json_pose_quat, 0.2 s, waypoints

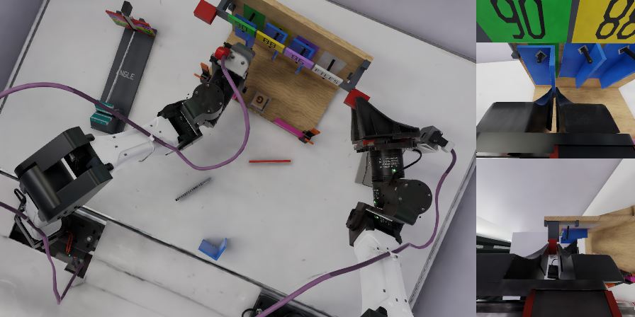R 492 -205 212, 88 47 0, 0 1 -100, 17. L 537 43 103, 99 -12 -12, -12 -99 0, 5. Camera 288 -41 865, 3 1 -100, 39 -92 0
{"right": {"position": [0.492, -0.205, 0.212], "rotation": [0.607, -0.604, 0.367, -0.363], "gripper": 0.017}, "left": {"position": [0.537, 0.043, 0.103], "rotation": [0.041, 0.746, -0.045, 0.663], "gripper": 0.005}}

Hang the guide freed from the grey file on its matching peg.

{"right": {"position": [0.492, -0.205, 0.213], "rotation": [0.605, -0.605, 0.365, -0.366], "gripper": 0.018}, "left": {"position": [0.555, 0.041, 0.102], "rotation": [0.043, 0.742, -0.046, 0.668], "gripper": 0.000}}
